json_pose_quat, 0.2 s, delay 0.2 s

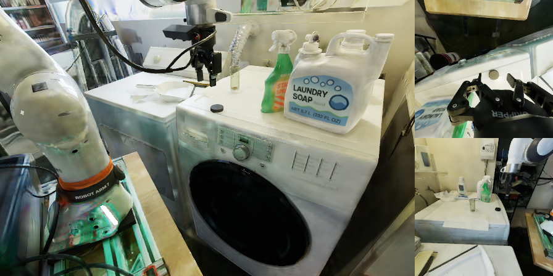R 406 97 208, -1 -2 -100, -6 100 -2, 73. Camera 86 -484 429, 39 73 -56, 86 -51 -7
{"arm": {"position": [0.406, 0.097, 0.208], "rotation": [0.006, 0.030, -0.999, 0.009], "gripper": 0.073}}

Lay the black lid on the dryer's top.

{"arm": {"position": [0.443, 0.113, 0.171], "rotation": [0.000, 0.001, -1.000, 0.002], "gripper": 0.074}}
